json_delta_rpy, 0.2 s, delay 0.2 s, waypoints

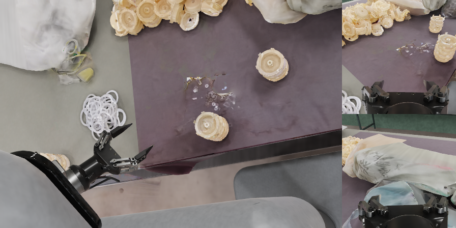R 293 -454 224, 75 29 -59, 35 -94 -2, 88. L 286 283 53, 51 -59 -62, -76 -65 -1, 87. Camera 79 -221 848, 26 44 -86, -12 -87 -48

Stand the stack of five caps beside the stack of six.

{"left": {"position": {"x": -45.3, "y": -130.5, "z": 3.0}, "rotation": {"roll": -3.2, "pitch": -1.6, "yaw": -16.1}, "grip": 1.00}}
